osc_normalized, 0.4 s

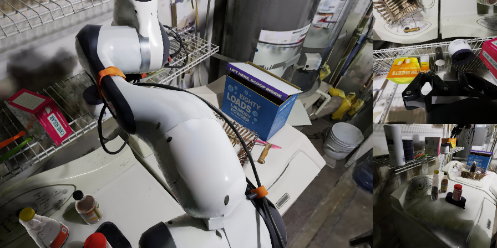R 745 -292 449, 53 -4 -85, 9 100 1, 59. Camera 138 -9 908, 48 -45 -75, -68 -73 0

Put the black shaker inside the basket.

[0.068, -0.003, -0.101, 0.000, -0.002, -0.040, -0.33]
